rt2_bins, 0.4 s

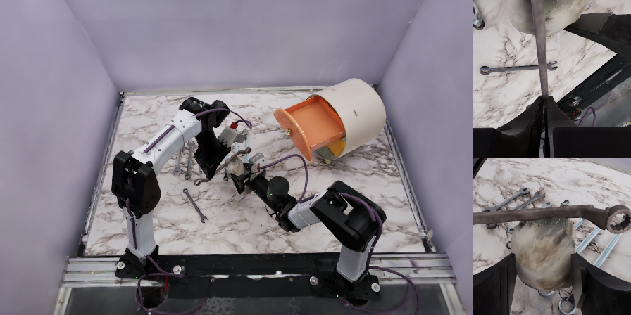R 314 42 115, 69 72 -1, 72 -69 1, 54. L 273 126 147, -15 -22 -97, -64 -73 26, 6. Camera -150 -16 954, 52 7 -85, 9 -100 -3

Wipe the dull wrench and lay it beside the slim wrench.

0 86 164 125 129 128 160 117 128 128 128 128 128 128 255
